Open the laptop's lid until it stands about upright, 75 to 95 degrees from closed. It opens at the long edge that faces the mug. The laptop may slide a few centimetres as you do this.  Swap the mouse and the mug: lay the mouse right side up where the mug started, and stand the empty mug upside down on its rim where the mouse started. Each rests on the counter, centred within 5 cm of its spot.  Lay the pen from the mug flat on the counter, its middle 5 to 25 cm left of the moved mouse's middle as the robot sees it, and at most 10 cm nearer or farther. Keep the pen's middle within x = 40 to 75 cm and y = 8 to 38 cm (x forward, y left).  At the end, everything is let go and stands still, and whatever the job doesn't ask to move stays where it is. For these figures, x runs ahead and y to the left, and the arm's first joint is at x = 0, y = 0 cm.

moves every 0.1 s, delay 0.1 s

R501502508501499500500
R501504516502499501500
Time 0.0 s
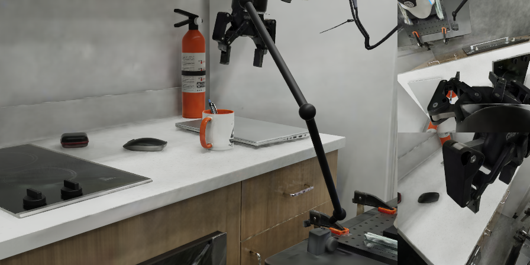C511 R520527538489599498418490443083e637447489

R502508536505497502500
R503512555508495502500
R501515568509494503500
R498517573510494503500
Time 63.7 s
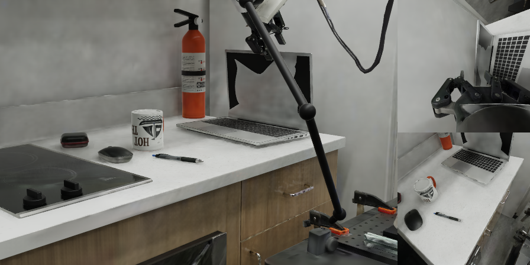C511 R554523652548578540440562450066e598447534

R463504448494501508512
R464523442494502508500
R465535440494503508500
R468541438495504508500
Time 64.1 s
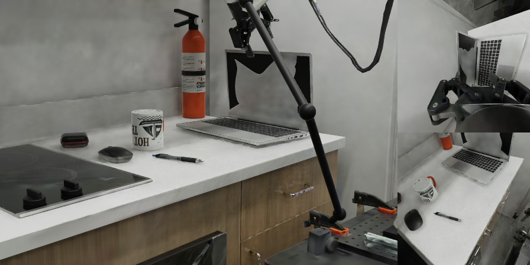C511 R541523638542584534435554446083e597446531

R469541438495504509500
R466539440496503510500
R463537443496503511500
R458534447496503511500
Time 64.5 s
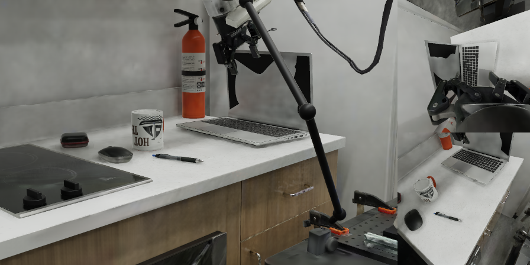C511 R529535619537589526430546445083e596446529

R454533450496503511500
R448531455496503511500
R442531460496504511500
R437532464496504511500
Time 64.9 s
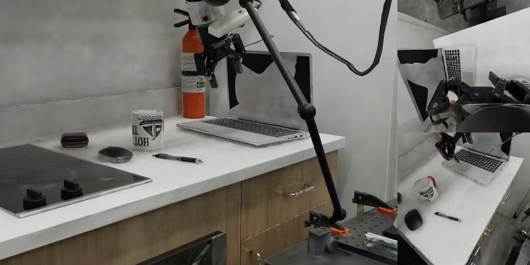C511 R515543603529593521426536443083e593447527

R432531468495504510500
R429529470495504510500
R426529472495505510500
R425529472495505510500
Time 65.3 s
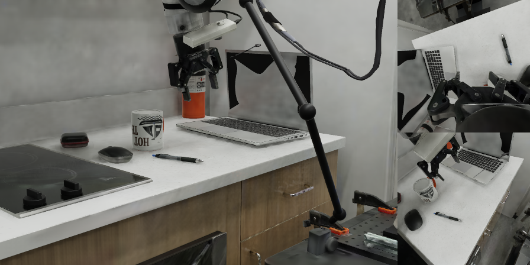C511 R500550591522596516423527443083e587449529

R424529472495505510500
R423528472494505510500
R423528472494505510500
R423528472494505510500
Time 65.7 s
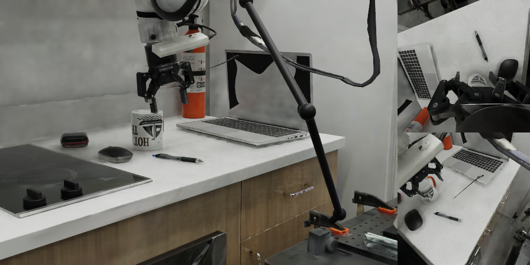C511 R477558579514599508419516443083e576456532

R423528472495505510500
R430526476495505509500
R436523479496505509500
R451517487497504507500
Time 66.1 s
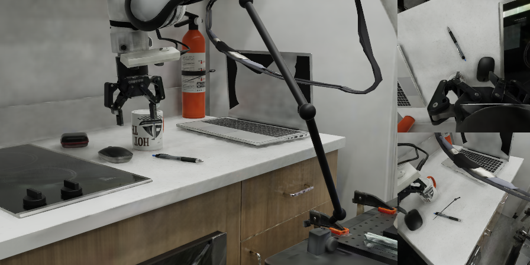C511 R458565568506600502417506444083e566464534

R462512494498504506500
R475507500499503504500
R483504503500503504500
R489503504500503503500
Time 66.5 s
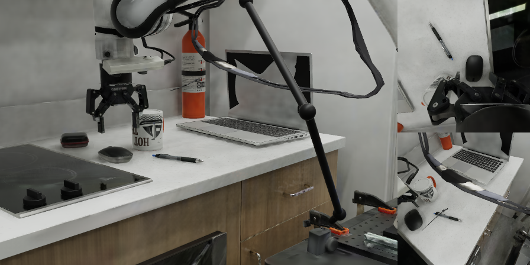C511 R449568565503600500416502445083e560470535

R492502504500503503500
R493502503500503502500
R493503503500503502500
R494503503500502502500
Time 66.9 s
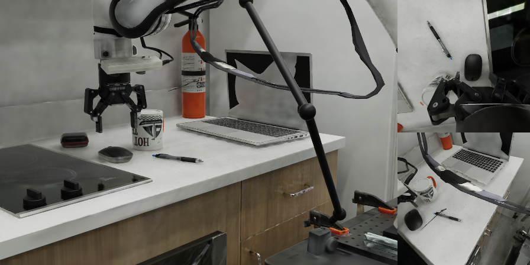C511 R448568565502600500416502446083e560470535

R496503503
R498502502
R500500502
R501499502
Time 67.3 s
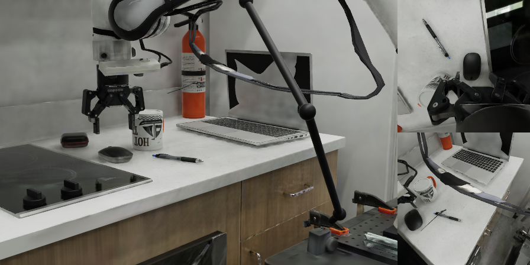C511 R447569565500600500415500447083e559471535

R501499502
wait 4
R501508500
R500516500
R500528500
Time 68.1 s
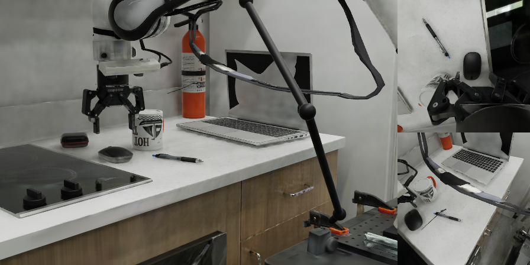C511 R447569566500600500415500447083e559471536

R500538501
R501539500
R502535500
R502524500
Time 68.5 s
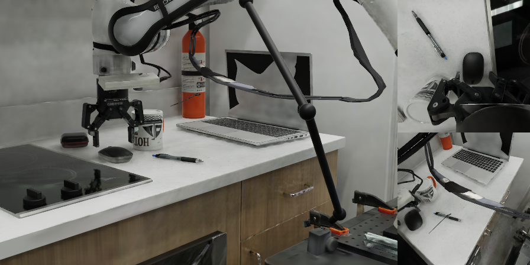C511 R446579566500600499415500448083e557474537

R503515500
R503506500
R503502499
R503501499
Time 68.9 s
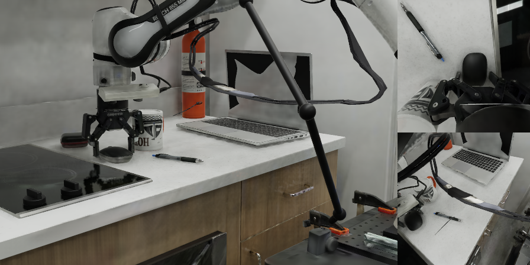C511 R446583566500600498415499448083e555477538

R503501499
R503501499
R503501499
R504501499
R504500499
R503499500
R503498501
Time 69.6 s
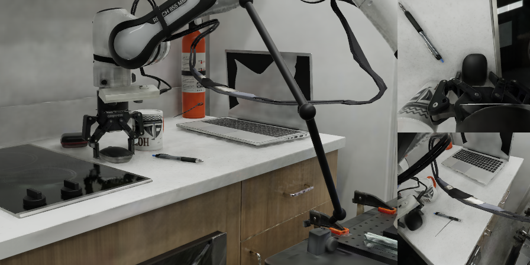C511 R446584566500600498415499448083e555477537

R503497502
R502497502
R502497501
R501498500
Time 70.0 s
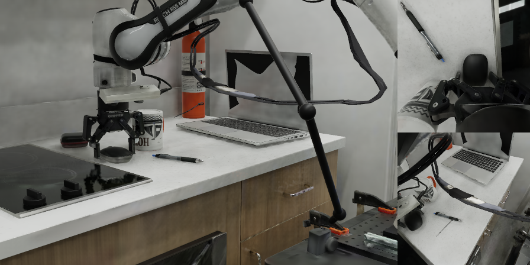C511 R446584566500600499415500447083e556476537

hold
hold
hold
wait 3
R500500501500501500460
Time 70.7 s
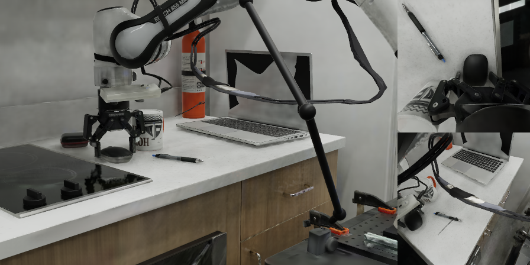C511 R447584566500600500415500447083e556476537

R500500500500501500460
R500500500500501500460
R500500500500500500460
R500501500500500500460
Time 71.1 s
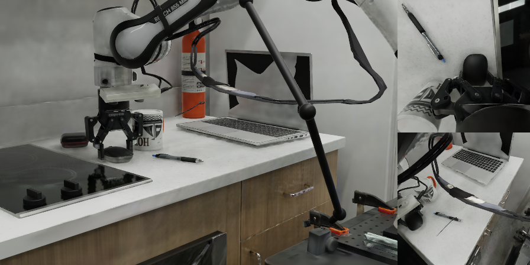C511 R447584566500600500415500448066e556476537

R500501500500500500460
R500501500500500500460
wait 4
R500491500
R500481500
R512464498500499500490
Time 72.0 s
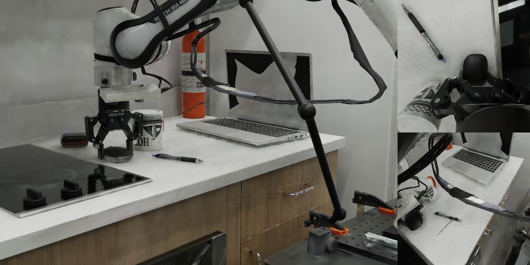C511 R447583566500600500415500448066e556475537

R525448496
R545439493499497499490
R561436491499496498490
R571444492498494498490
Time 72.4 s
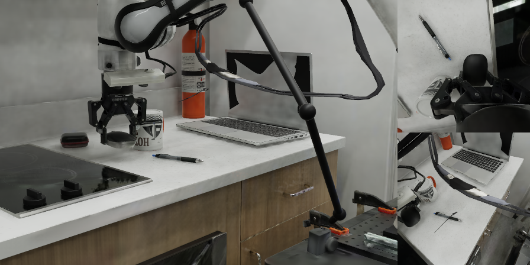C511 R450572566499600502415500447066e562468535

R575453493496494499490
R575469499496494499490
R573482505496494499490
R569499516496493500490
